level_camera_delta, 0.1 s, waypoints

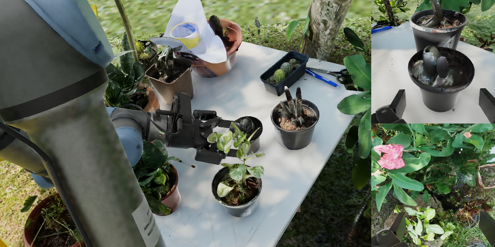R 479 293 228, 19 89 43, 94 -3 -35, 88. L -38 673 578, 90 44 4, 5 -1 -100, 87. Camera 713, -17 71 69, 97 24 0

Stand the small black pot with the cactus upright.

L478485500501500501501
